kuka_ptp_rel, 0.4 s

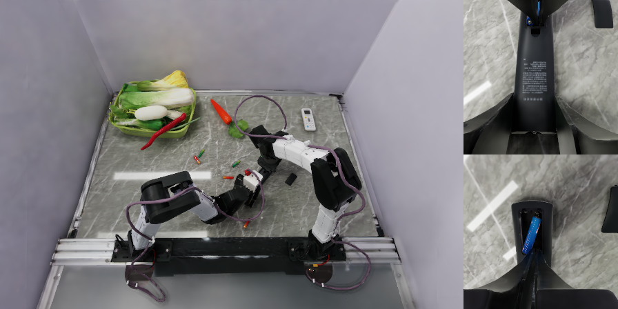R joints 31 105 70 -47 24 69, 318 -158 42, 34 -28 -90, -64 -77 0, 5. L joints -67 116 42 50 -26 -10, 240 -88 18, 73 -59 -34, -63 -78 0, 47. Camera -181 20 953, 52 -3 -85, -1 -100 2

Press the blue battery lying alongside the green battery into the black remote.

R: PTP_REL {A1 -1.33, A2 0.94, A3 -0.17, A4 1.57, A5 -0.20, A6 -1.38}
R: GRIP(5.0)
L: GRIP(1.8)
